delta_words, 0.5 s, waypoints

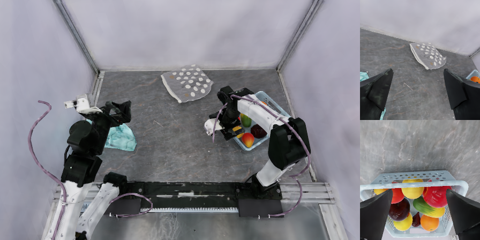R 210 838 435, -14 99 -8, -48 0 88, 89. L -242 580 399, 10 2 99, 92 -38 -9, 89. Camera 950, -2 87 50, 100 3 0

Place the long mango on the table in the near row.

R right 14 up 34 away 4 tipnear 2 cw 26 tipleft 4 L right 0
